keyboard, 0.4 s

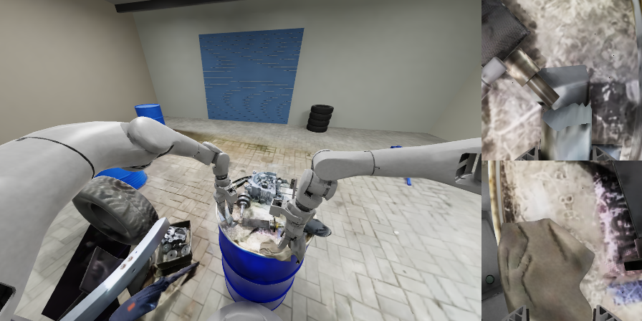R 175 597 330, -13 99 5, 41 0 91, 44. L -72 640 500, 6 99 -8, -79 0 -61, 34. Base. Camera 669, 0 51 86, 100 0 0

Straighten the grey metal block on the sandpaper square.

R> x1 L> a2 r10 s1 q5 x10
